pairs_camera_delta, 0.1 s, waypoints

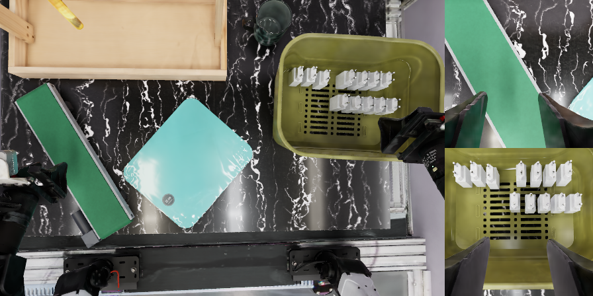R 333 -48 480, 2 -78 63, 100 6 4, 56. L -375 39 558, -4 -80 60, 100 -2 4, 51. Camera 741, 4 -1 -100

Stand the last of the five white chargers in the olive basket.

R: position x=+0 y=+1 z=+2 rotation rx=-1.0 ry=+0.4 rz=-0.2 | L: position x=+0 y=+0 z=+0 rotation rx=+0.2 ry=+0.0 rz=+0.2 grip=-1
